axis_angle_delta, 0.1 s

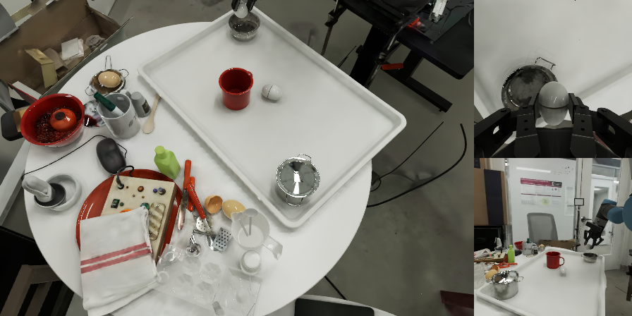R 342 -295 119, 35 -12 -93, 88 -31 37, 36. Camera 894 308 739, -30 -35 -89, -75 67 -1

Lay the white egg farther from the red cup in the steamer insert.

position: -0.2 -0.8 -0.7; rotation: -0.27 -0.60 -0.75 0.8; gripper: 0.0
